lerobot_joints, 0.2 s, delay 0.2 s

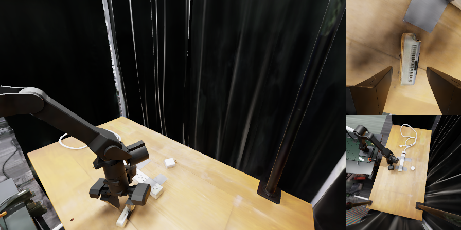R joints -16 117 62 -34 6 -42, 312 -111 45, -2 -11 -99, 43 -90 10, 46. Camera 173 -413 524, 72 54 -43, 60 -80 1
{"j1.pos": -16.1, "j2.pos": 116.6, "j3.pos": 61.7, "j4.pos": -34.3, "j5.pos": 6.4, "j6.pos": -41.5, "grip.pos": 53}

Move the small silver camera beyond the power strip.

{"j1.pos": -13.0, "j2.pos": 112.4, "j3.pos": 52.9, "j4.pos": -23.1, "j5.pos": 11.8, "j6.pos": -37.7, "grip.pos": 55}
